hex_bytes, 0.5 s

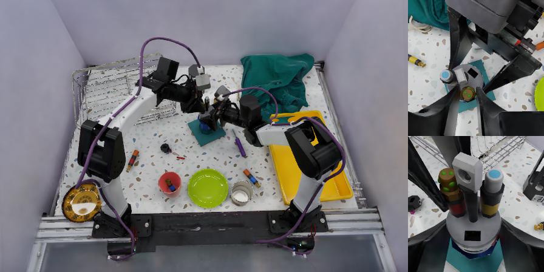R 4 831 568, -86 18 48, 49 1 87, 60. L -8 775 557, 84 53 14, 16 0 -99, 19. Camera 961, 0 87 49, 100 0 0

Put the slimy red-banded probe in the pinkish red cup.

8548098037F88517D9C6B8AF80178F80181B82EFFF
